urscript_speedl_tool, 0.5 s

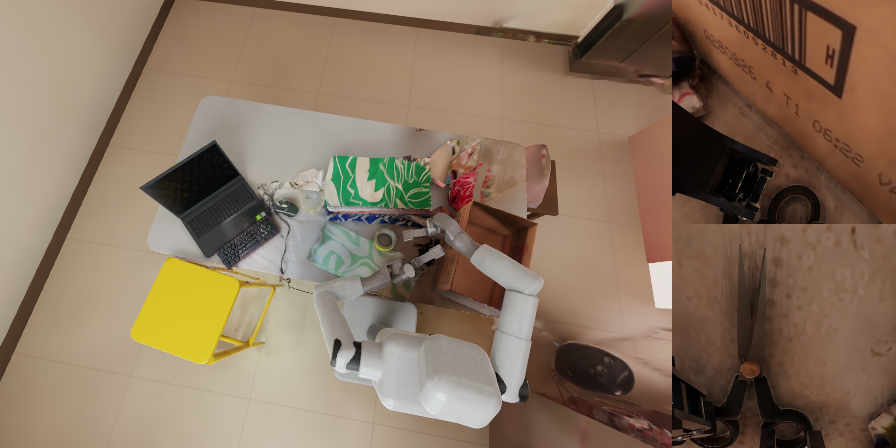R 465 1231 273, 28 96 -2, 0 2 100, 18. L 448 1235 213, 72 57 39, 47 0 -88, 14. Camera 1251, 0 96 28, 100 0 0

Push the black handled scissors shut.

speedl(in_tool([0.000, 0.000, 0.000, 0.00, 0.00, 0.00]), a=5) # right
rq_move(188) # right
speedl(in_tool([0.009, -0.011, 0.012, 0.03, 0.00, -0.03]), a=5) # left
rq_move(204) # left
